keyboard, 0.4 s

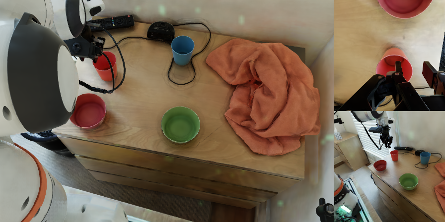R -233 803 542, 5 100 -2, -98 5 19, 37. Camera 957, 0 91 42, 100 0 0

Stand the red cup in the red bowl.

> a2 f1 w3 e1 l1
